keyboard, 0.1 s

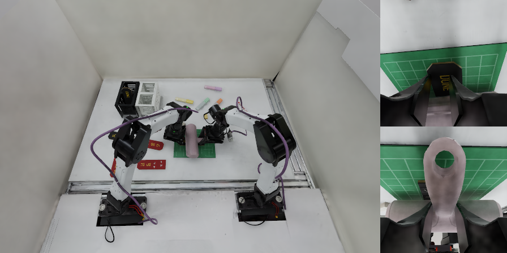R 66 814 414, -32 95 -7, 7 -5 -100, 29. L -47 828 417, -13 99 -3, 15 5 99, 25. Camera 852, 0 85 52, 100 0 0

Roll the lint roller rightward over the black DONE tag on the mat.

R> x29 L> x1
